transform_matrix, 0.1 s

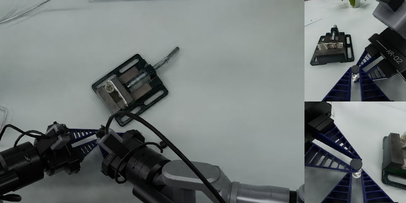R 373 135 14, 53 64 -56, 76 -64 -1, 20. L 373 140 54, 40 -84 -38, -89 -44 5, 18. Camera 189 20 1012, 26 -1 -96, -5 -100 0
right matrix: 0.362 0.765 0.533 0.373 0.421 -0.644 0.638 0.135 0.832 -0.006 -0.555 0.014; gripper: 0.020
left matrix: 0.208 -0.894 0.396 0.373 -0.320 -0.445 -0.837 0.140 0.924 0.047 -0.378 0.054; gripper: 0.018

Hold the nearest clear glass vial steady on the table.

right gripper: 0.013
left matrix: 0.209 -0.895 0.394 0.373 -0.322 -0.444 -0.836 0.139 0.924 0.048 -0.381 0.051; gripper: 0.012
